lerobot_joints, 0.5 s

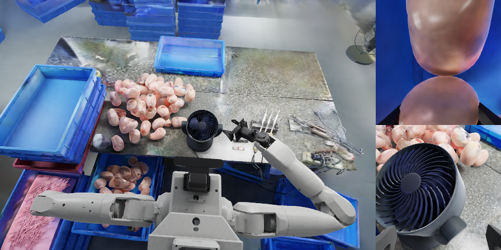R joints -20 -81 20 133 -80 -31 6, 487 -174 312, 57 70 -43, 78 -62 1, 83. L joints 2 85 -89 -119 -91 3 22, 46 351 -218, 11 -20 -97, -1 98 -20, 58. Camera -94 35 1304, 50 2 -87, 7 -100 2
{"right_j1.pos": -20.0, "right_j2.pos": -81.2, "right_j3.pos": 20.0, "right_j4.pos": 133.3, "right_j5.pos": -80.3, "right_j6.pos": -31.2, "right_j7.pos": 6.2, "right_grip.pos": 92, "left_j1.pos": 2.4, "left_j2.pos": 85.4, "left_j3.pos": -88.9, "left_j4.pos": -119.4, "left_j5.pos": -90.8, "left_j6.pos": 3.0, "left_j7.pos": 22.2, "left_grip.pos": 65}

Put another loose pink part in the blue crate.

{"right_j1.pos": -20.0, "right_j2.pos": -81.2, "right_j3.pos": 20.0, "right_j4.pos": 133.3, "right_j5.pos": -80.3, "right_j6.pos": -31.2, "right_j7.pos": 6.2, "right_grip.pos": 94, "left_j1.pos": 2.3, "left_j2.pos": 82.8, "left_j3.pos": -88.8, "left_j4.pos": -116.6, "left_j5.pos": -90.0, "left_j6.pos": 2.7, "left_j7.pos": 21.1, "left_grip.pos": 20}
